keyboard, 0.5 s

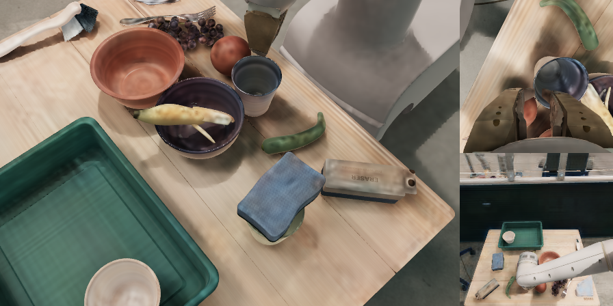R 53 489 445, -5 99 -12, -33 -13 -94, 31. Camera 597, 0 89 46, 100 0 0

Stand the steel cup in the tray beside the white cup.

> d1 f11 s1 x1
